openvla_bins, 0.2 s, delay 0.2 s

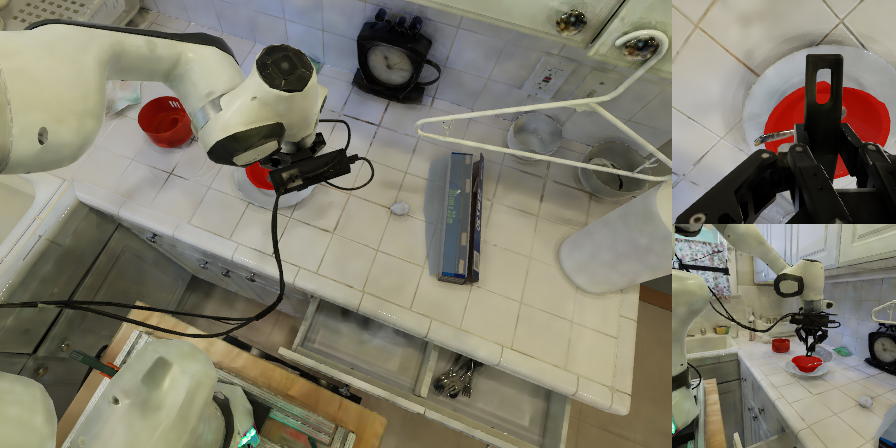R -92 -128 778, -9 18 98, -93 34 -15, 28. Camera 811, 0 -38 -93

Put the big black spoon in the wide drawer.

160 147 120 128 148 177 0
